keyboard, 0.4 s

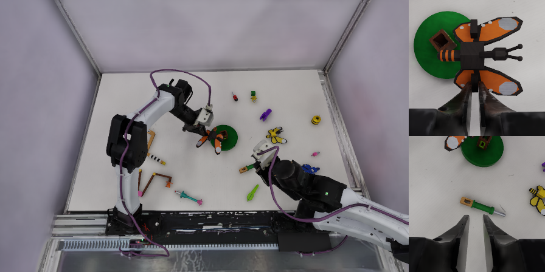R 158 786 314, -49 49 72, 74 -19 64, 18. L -29 867 487, 72 64 -27, -39 5 -92, 8. Camera 968, -3 88 48, 100 3 0

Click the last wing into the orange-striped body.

R> x1 L> a44 f11 w32 k2 q10 j2 x8
